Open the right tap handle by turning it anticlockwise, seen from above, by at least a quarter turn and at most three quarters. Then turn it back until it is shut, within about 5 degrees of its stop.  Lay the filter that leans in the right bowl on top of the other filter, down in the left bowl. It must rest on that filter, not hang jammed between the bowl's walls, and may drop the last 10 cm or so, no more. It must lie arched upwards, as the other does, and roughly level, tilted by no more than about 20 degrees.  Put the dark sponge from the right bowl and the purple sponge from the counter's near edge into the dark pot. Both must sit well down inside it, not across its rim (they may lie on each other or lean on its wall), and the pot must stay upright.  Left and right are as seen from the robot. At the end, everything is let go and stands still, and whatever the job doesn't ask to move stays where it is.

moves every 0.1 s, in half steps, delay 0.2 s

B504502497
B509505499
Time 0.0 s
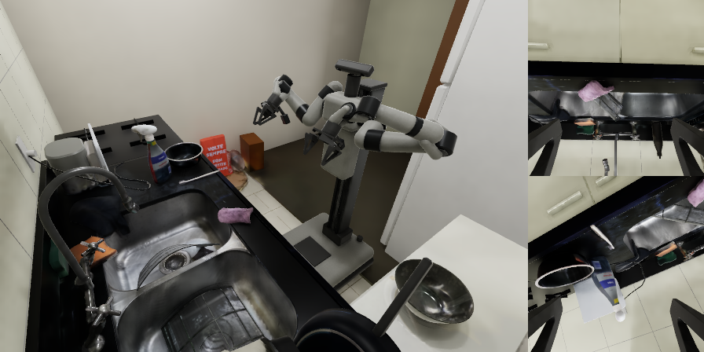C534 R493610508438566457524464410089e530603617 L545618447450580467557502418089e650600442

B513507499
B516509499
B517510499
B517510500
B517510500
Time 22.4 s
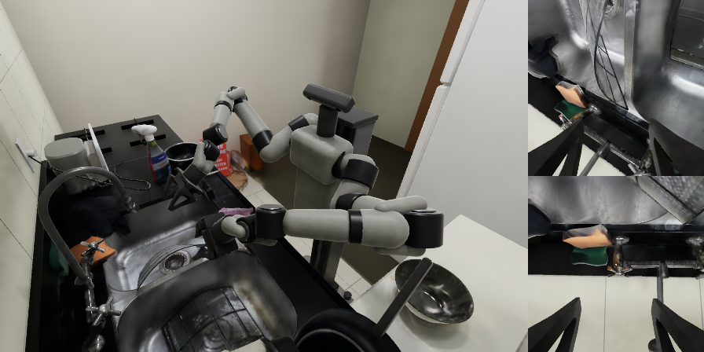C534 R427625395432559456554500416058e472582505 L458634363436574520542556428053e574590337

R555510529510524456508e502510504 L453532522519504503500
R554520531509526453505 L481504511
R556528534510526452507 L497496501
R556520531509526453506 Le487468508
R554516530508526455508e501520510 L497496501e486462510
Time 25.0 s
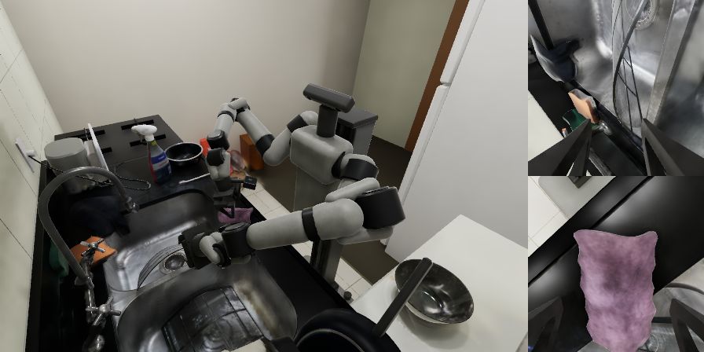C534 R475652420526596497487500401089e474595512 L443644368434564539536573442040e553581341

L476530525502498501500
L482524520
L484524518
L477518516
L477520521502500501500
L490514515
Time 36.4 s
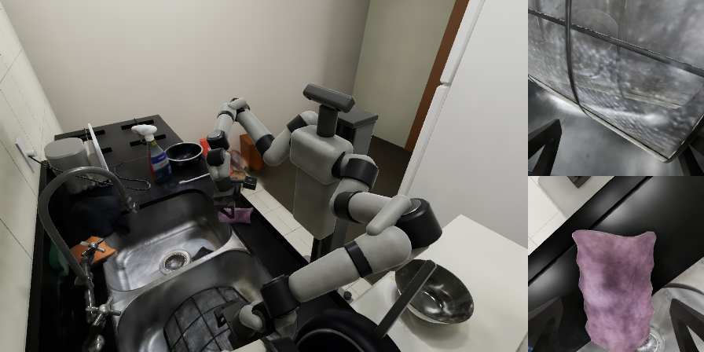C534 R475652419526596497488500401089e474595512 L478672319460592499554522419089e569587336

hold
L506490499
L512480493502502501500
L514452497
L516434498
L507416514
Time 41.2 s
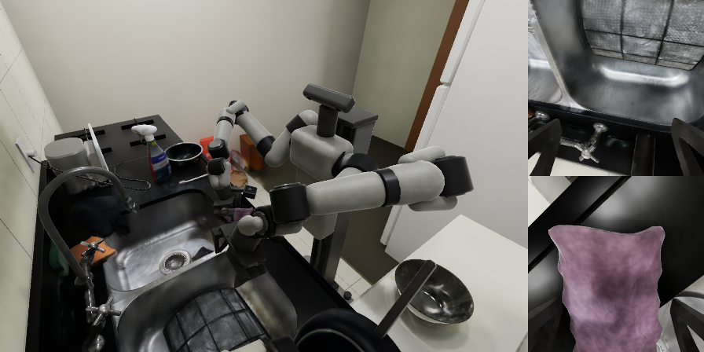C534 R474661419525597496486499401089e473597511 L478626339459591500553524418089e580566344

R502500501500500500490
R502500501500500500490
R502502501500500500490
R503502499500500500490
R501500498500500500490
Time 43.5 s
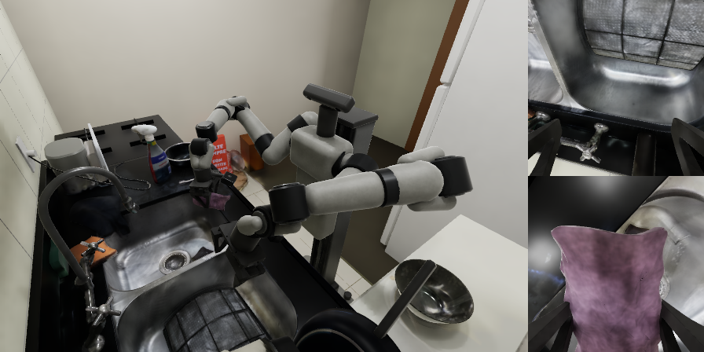C534 R451645423507600498476500403066e475594513 L478626339459591500552524418089e580566344

R433486592501512503500
R436492602496510499500
R465494568498506499500
R464488567496508499500
R475474546502504501500 L498494503
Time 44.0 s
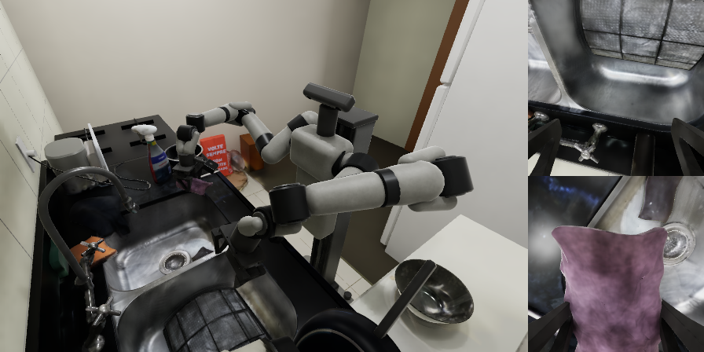C534 R434643443502600498468499405066e480603520 L478626339459591499553523418089e580566343

R464486574499510497500 L497494501
R478488555502504497500 L498500503
R470488576504508498500 L499502504
R463490597504506498500 L499506502
R456494622504510498500 L502508501
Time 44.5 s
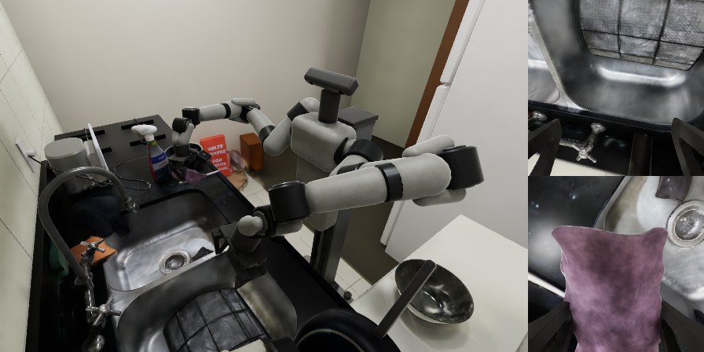C534 R427641456502600496465497406066e486601524 L479625338460592499553523419089e580559341

R464496625504510498500 L502506501
R465486623503508499500 L501504503
R462484624502508501500 L499506502
R465488623502508501500 L501510503
R467494620504508501500 L500512500
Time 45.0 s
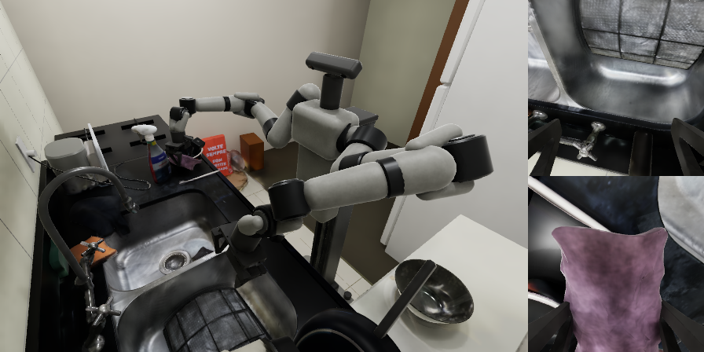C534 R416640483501600497460498408066e491596526 L479625338460592499553523419089e579554339

R471496598 L502512501
R473488585 L500508500
R481494562 L498506499
R484490547 Le501506498
R486482517 Le503508499
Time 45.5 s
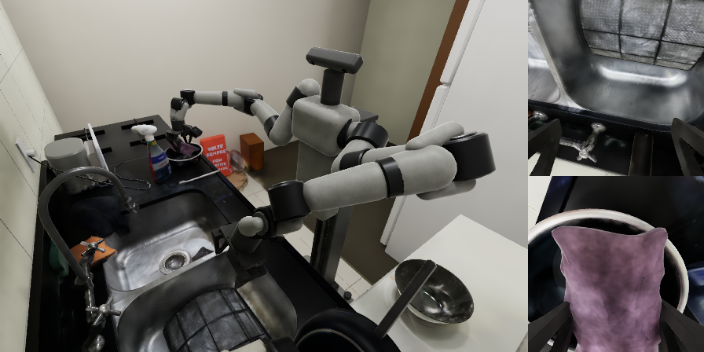C534 R410641510501600499456500410066e489593526 L479626338459591500553523419089e579552339

R492484502
R497492501 L502502497
R497492501
R498492499
R498494499
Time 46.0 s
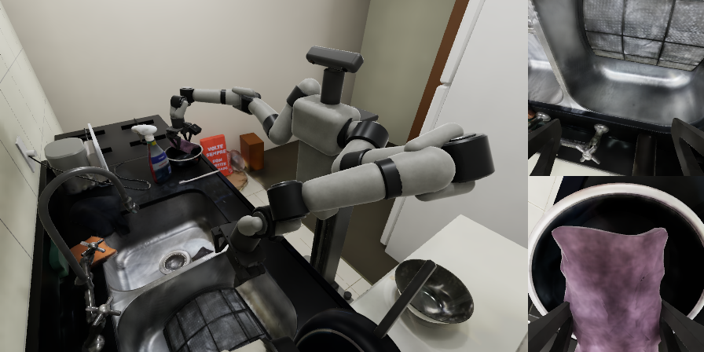C534 R408640515501600500456500410066e487591525 L478626340459591500552524418089e578553338

R497494501 L499496497
R497496501 L499496497
R498496499
hold
hold
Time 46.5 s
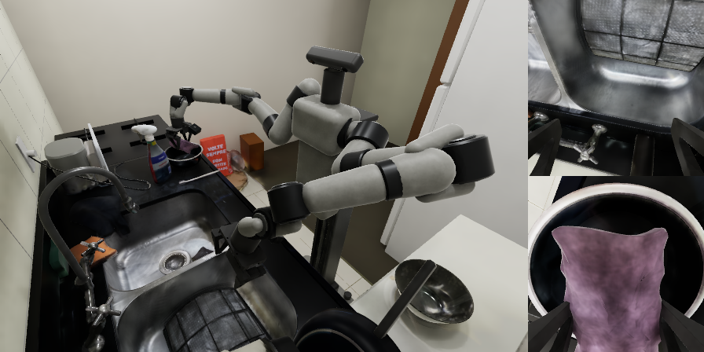C534 R408639514501600500456500410066e487591525 L478627339459591500553524419089e579553338

hold
R499522502
R498542503
R501546506
R506542506
R502532501
R502528501
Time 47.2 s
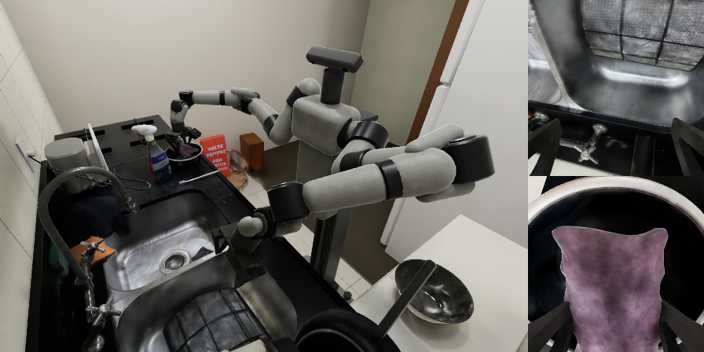C534 R407645514500600499456499410066e486591524 L478626339459591500553524418089e579553338

R503520499
R503516499
R502516501
R503520499
R503518499
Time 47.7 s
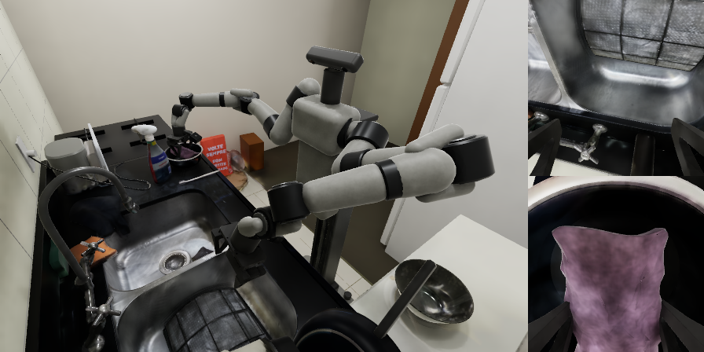C534 R407650515499600499456498410066e486591524 L478626339459591500553524418089e579553338

R503518499
R501514498
R501508498500500500514e503500509
R501504498500500500514e505500510
R498494496498502503510
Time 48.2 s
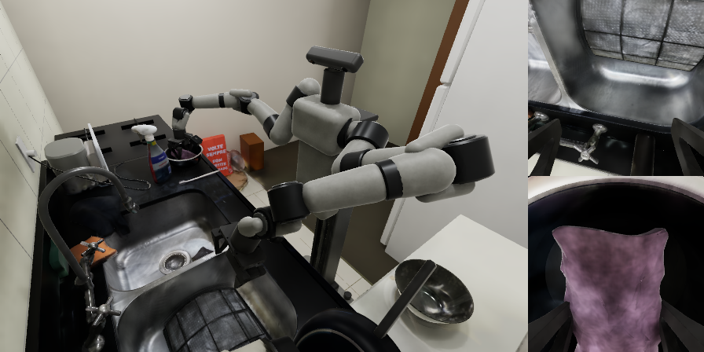C534 R407654515500600499456500410067e486591524 L478626339459591500553524418089e579553338

R492490497
R499498497
R504506501
R503506502
hold
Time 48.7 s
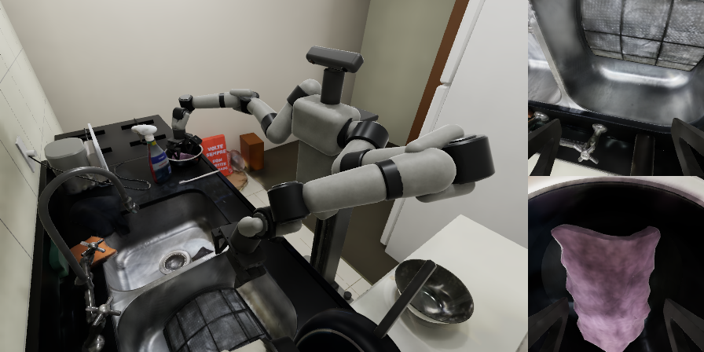C534 R406653514498600498456498410078e486591525 L478626339459591500553524418089e579553338

hold
R498496496
R498496499
hold
hold
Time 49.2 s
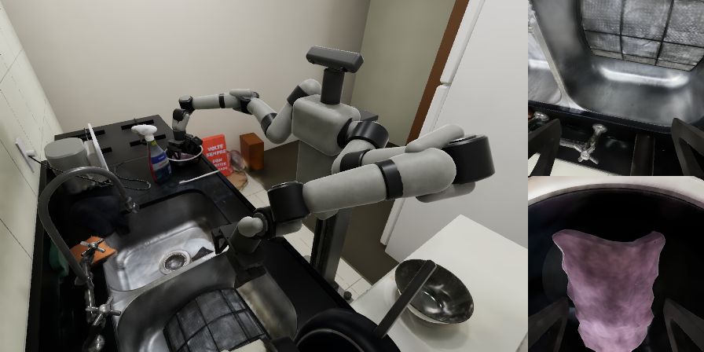C534 R407654514500600499456499410078e486591525 L478626339459591500553524418089e579553338

hold
R502458501
R502420501
R503410481
R511426462498498499500
R535466425
R549488403499502494500 L499494502
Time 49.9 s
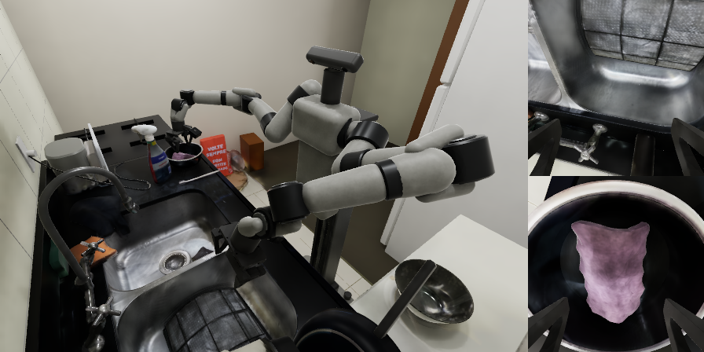C534 R408641512499600499456499410078e488591526 L478627339459591500553523418089e579553338

R559504388498500492507 L497494501
R563516395498502489507
R563516393499500490507
R556508388497500493500
R545508384495502492500
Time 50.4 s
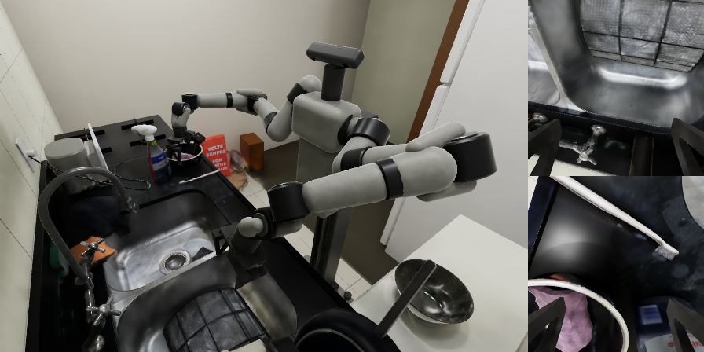C534 R419639486504600497454499411085e493592528 L479627339460592500553523419089e578552338

R540512380497500491500
R528514375498498492500
R523518372498498492500
R518518373498498492500
R515514371497498493500e408392428
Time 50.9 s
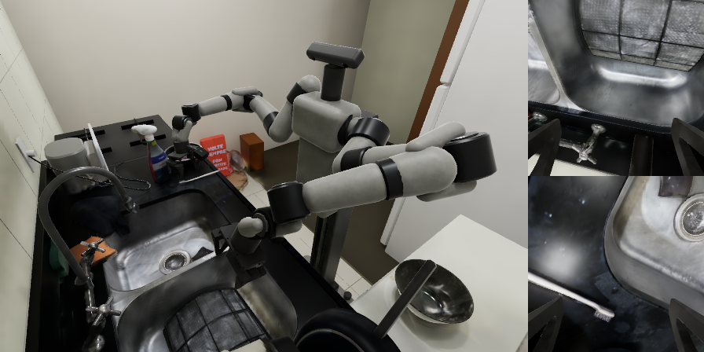C534 R428642457510599493451499413087e487587524 L479627339460591500553523419089e578552338

R513516373497498493500e407376404
R510504371498498496500e419386383
R503512385499494502500
R509550420501498498500
R526592457503500492500
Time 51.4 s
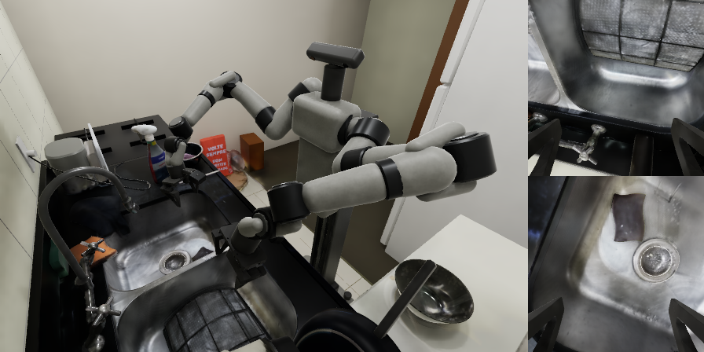C534 R432647424516598489452498412087e468567504 L479627339460592500553523419089e578552338

R527608477503500495500e473510428
R525610483e478512428
R524604482
R522598481
R527602489
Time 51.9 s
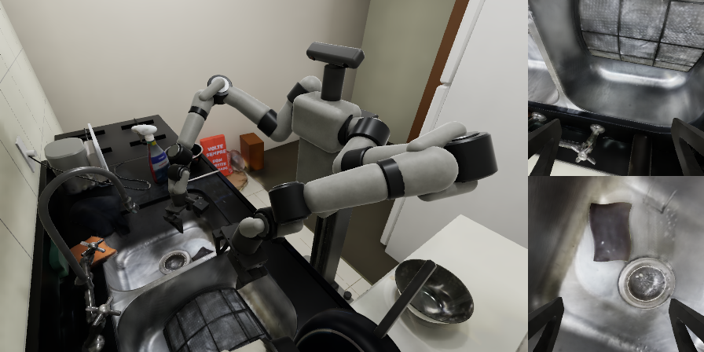C534 R434669414516598489451499413087e460567485 L479627338460592499553523419089e579552338

R526594493
R520584494
R515556488
R512548489
R507544497 L501506498
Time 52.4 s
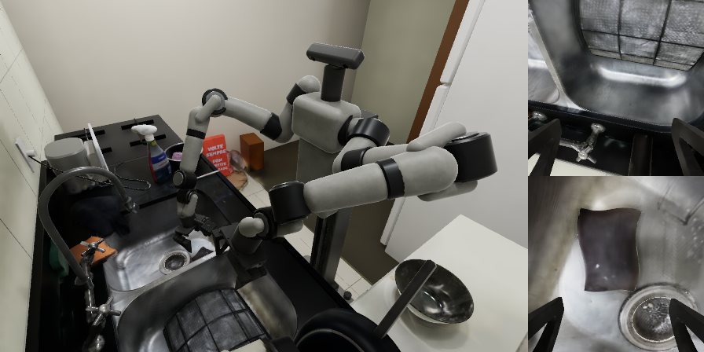C534 R439690412516598490452499412087e458574468 L479626339459591499553523419089e579553338

R506542499
R508526496 L499496497
R505514496 L499494497
R504506498 L501494498
R504504498 L501494498
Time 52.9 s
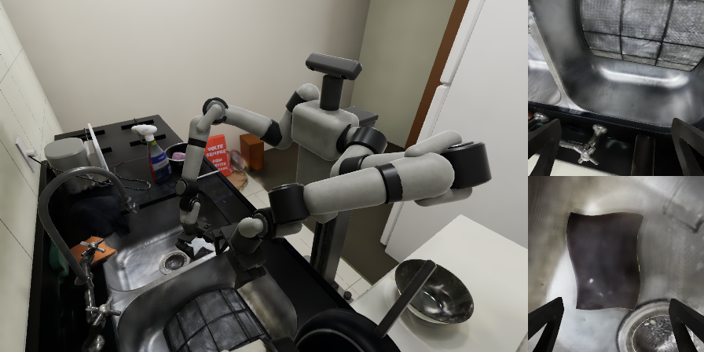C534 R439698412516598490452499412087e458580465 L478627339459591500553523418089e579556339

R504504498 L501496498
R504504498
R501504498
R503504499
R503504499
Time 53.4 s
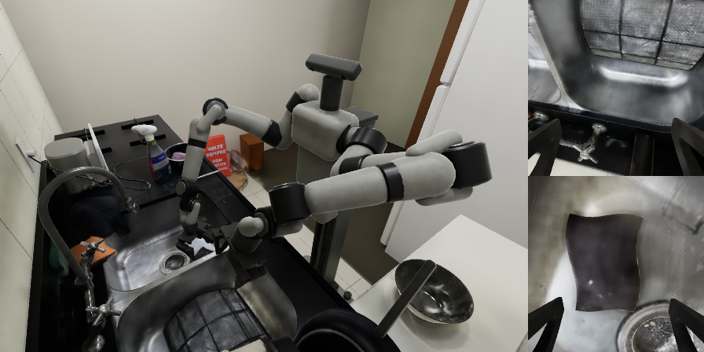C534 R440698411517598490452499412087e458580465 L479626339459591500553523418089e580556339

R502504501
hold
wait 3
R506516502
R514530504499500497500
R516540508
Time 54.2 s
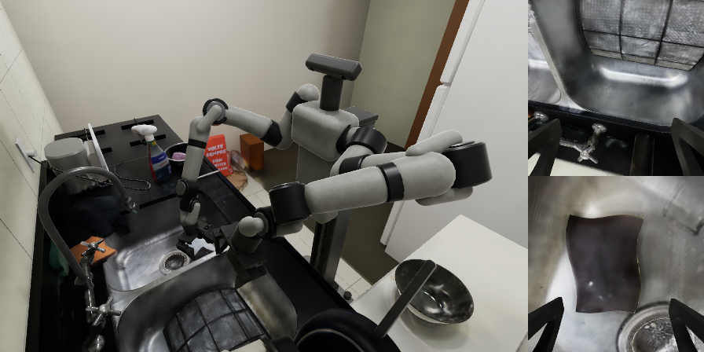C534 R440698411517598489452499412087e458581465 L479626339459591500553523418089e580557339

R517538507 L498504499
R515528503
R509524501
R504522501 L500496500
R504522501
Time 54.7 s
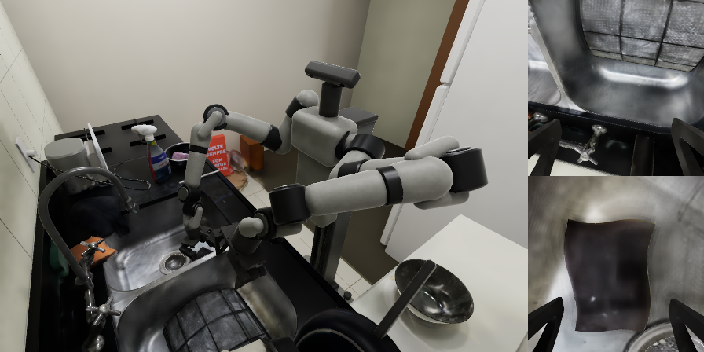C534 R442704412518598489452499412087e458585465 L479627339459591500553523418089e580560340

R504520501
R504520501
R503520499
R500514500
R498508499500498500495
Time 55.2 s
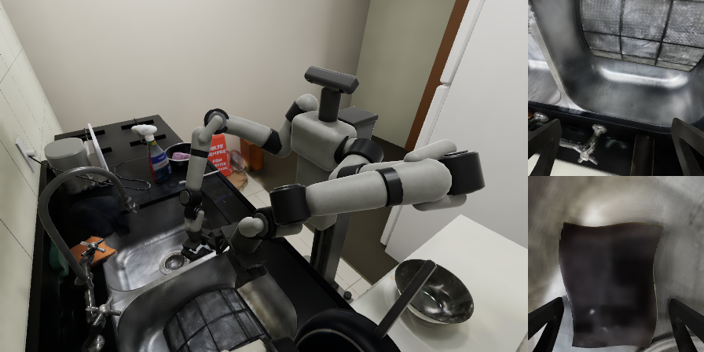C534 R442708412518598489452499412087e458589465 L479627339459591500553523418089e580561340

R498504499500498500495
R497502501502500501490
R498502499500500500490
R496502499499500502490
R498502499499500502490
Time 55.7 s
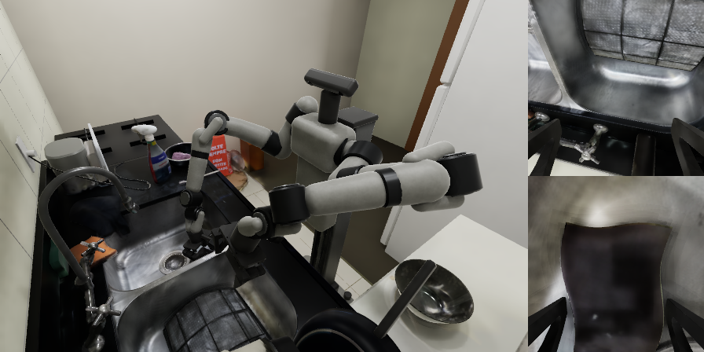C534 R443709413519598489452500412081e458591466 L478627339459591500552523418089e580562340

R499502497500500500490
R497502498500500500490
R499504502500500500490
R499504502500500500495
R498504499500500500495
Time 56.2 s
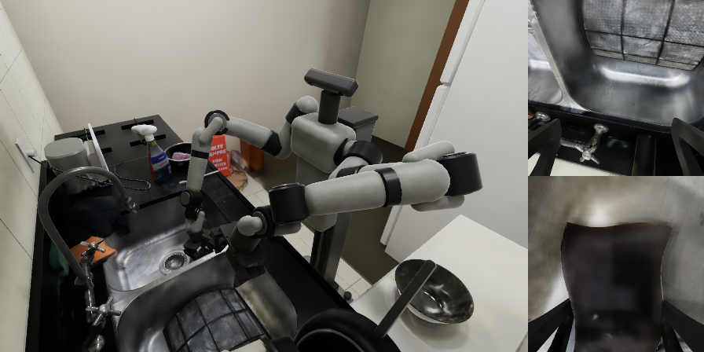C534 R443709413519598489452500412068e458590466 L478626339459591500552524418089e580562340

R498504499500500500495
R498504499500500500505
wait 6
R493476500
R487450501
R479418503e503456554
R471404508e506452568
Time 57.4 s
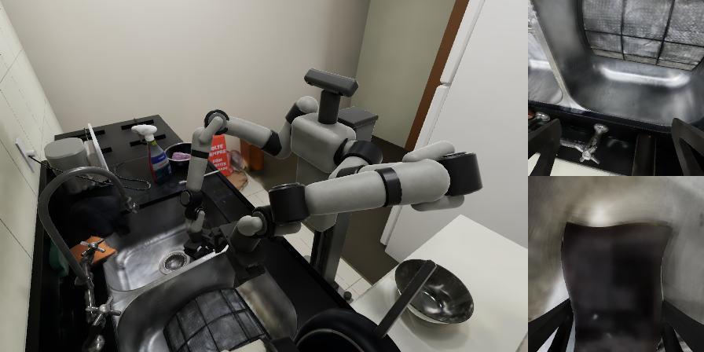C534 R443708413519598490453500412068e459589467 L478626339459591500552524418089e580562341

R474390511
R472380518
R470372516
R471370515e527444565
R479372515e530454567
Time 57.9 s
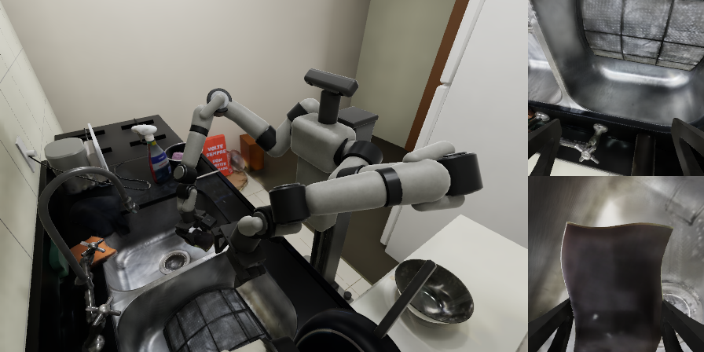C534 R439686416519598490453501412068e460576477 L478626339459591500552524418089e580562341

R479374515
R478386531
R481398545499500504500
R485424574501500506500
R486440591502496508500
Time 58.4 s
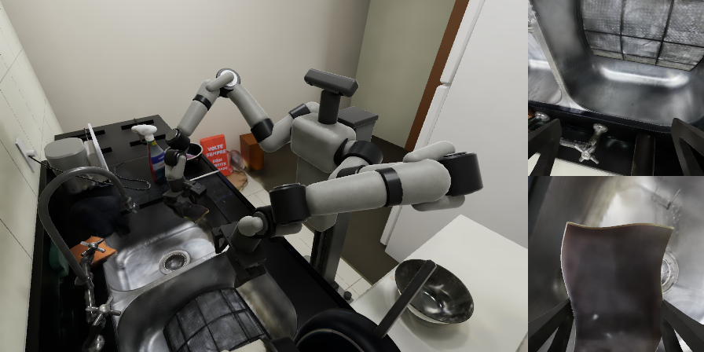C534 R433656421519598490452500412068e467562491 L478626339459591500553524418089e580562341

R486452606502496508500e553498587
R488452607501496510500e560474561
R484452602500496512500
R475450603502496516500
R459454610502498516500
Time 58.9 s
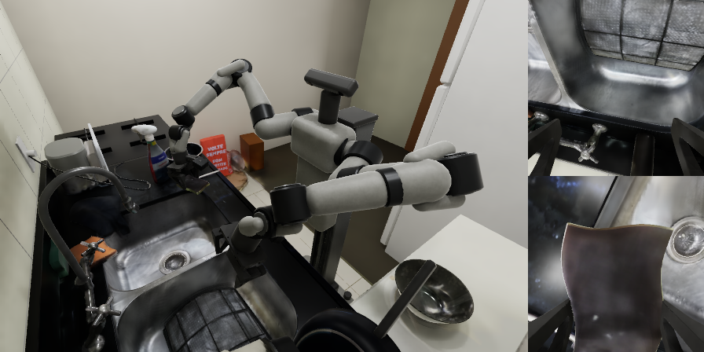C534 R431645451516598494452502412068e480556510 L479626339459591500553524418089e581562341

R457466617504498512500
R452480614505498510500
R448488609505498508500
R442492608505500508500
R443500609503500507500
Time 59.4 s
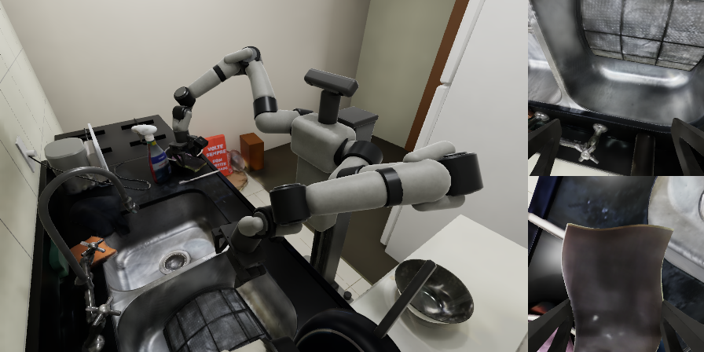C534 R422637479507600497455500411068e488547510 L479626339459591500553524418089e580562341

R451510609502498504500
R449508608502498504500
R459506581
R470506557
R483510541
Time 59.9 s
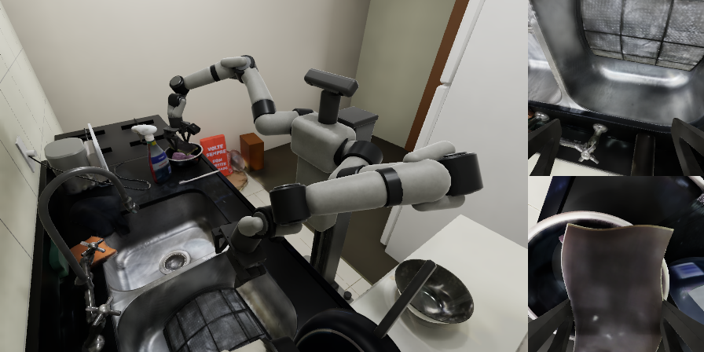C534 R408634507500600500456500410068e483556512 L478626339459591500553524418089e580562341

R487510539
R494508520
R499508509e496502495
R502506501
hold
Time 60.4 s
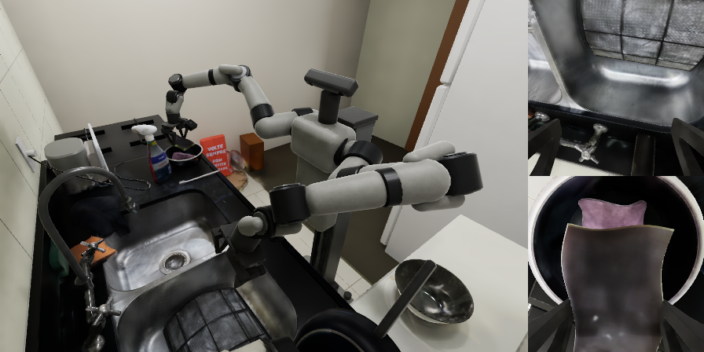C534 R403635516500600500456500410068e479564514 L478626339459591500553524418089e580562341

hold
R497496498
hold
hold
hold
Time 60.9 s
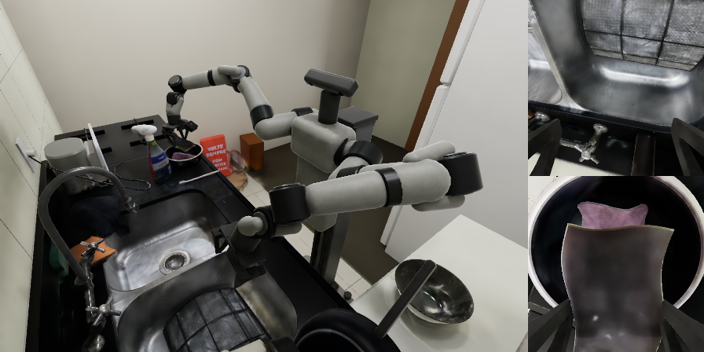C534 R404636516501600499456500410068e478564513 L478626339459591500553524418089e580562341

hold
R503526502
R506548502
R508548503
R506544499
R498532499
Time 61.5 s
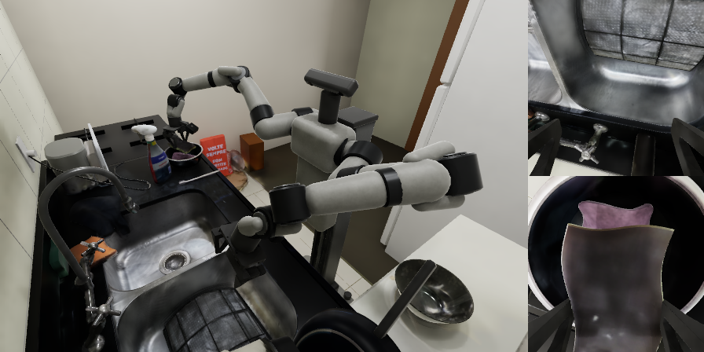C534 R405640516501600500456501410068e479565514 L478626339459591500553524418089e580562341

R498528499
R499524497
R501522498
R501520498
R501522498
